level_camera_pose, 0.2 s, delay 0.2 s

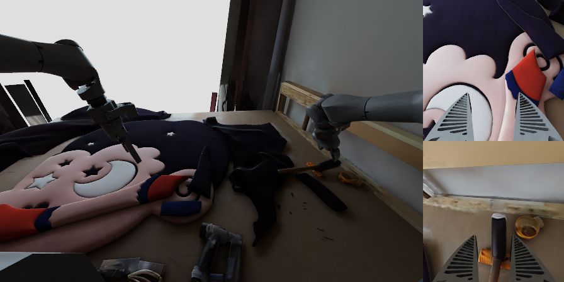R 557 455 671, 52 79 33, 33 17 -93, 72. L -326 408 587, 17 97 16, 69 0 -73, 97. Base. Camera 570, 0 50 86, 100 0 0
R639614418552579533533517407072 L418602397517597516569500427097 B500500500

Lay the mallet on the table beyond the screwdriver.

R640618417553579532532516407072 L418602397517597516569500427098
